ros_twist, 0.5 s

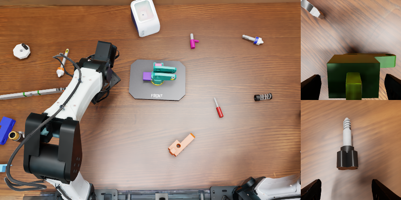R 297 -545 62, 54 -27 -80, -44 -90 0, 57. L 371 210 63, 19 19 -96, 71 -71 0, 72. Camera 49 44 896, 31 -1 -95, -2 -100 0

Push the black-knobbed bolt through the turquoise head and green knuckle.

right_twist: {linear: {x: 0.000, y: 0.000, z: 0.000}, angular: {x: 0.00, y: 0.00, z: 0.00}}
right_gripper: {position: 0.058}
left_twist: {linear: {x: 0.000, y: -0.001, z: 0.000}, angular: {x: 0.00, y: 0.00, z: 0.00}}
left_gripper: {position: 0.072}
